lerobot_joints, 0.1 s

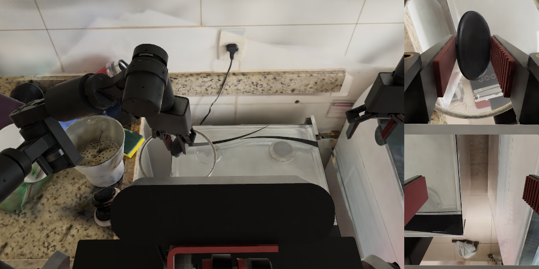R joints -69 62 126 -110 44 141 16, 456 -427 161, 3 3 -100, -2 -100 -3, 86. L joints 12 88 -45 -96 -58 118 -81, 397 80 210, 23 -5 -97, -27 -96 -1, 33. Camera -152 12 941, 63 1 -78, -1 -100 -2
{"right_j1.pos": -68.5, "right_j2.pos": 61.6, "right_j3.pos": 126.3, "right_j4.pos": -110.5, "right_j5.pos": 43.7, "right_j6.pos": 141.1, "right_j7.pos": 15.9, "right_grip.pos": 100, "left_j1.pos": 12.0, "left_j2.pos": 87.8, "left_j3.pos": -45.3, "left_j4.pos": -95.5, "left_j5.pos": -57.7, "left_j6.pos": 118.3, "left_j7.pos": -80.6, "left_grip.pos": 38}

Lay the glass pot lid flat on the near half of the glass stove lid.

{"right_j1.pos": -68.5, "right_j2.pos": 61.6, "right_j3.pos": 126.3, "right_j4.pos": -110.5, "right_j5.pos": 43.7, "right_j6.pos": 141.1, "right_j7.pos": 15.9, "right_grip.pos": 100, "left_j1.pos": 12.0, "left_j2.pos": 92.3, "left_j3.pos": -40.5, "left_j4.pos": -90.9, "left_j5.pos": -55.3, "left_j6.pos": 112.2, "left_j7.pos": -75.9, "left_grip.pos": 0}
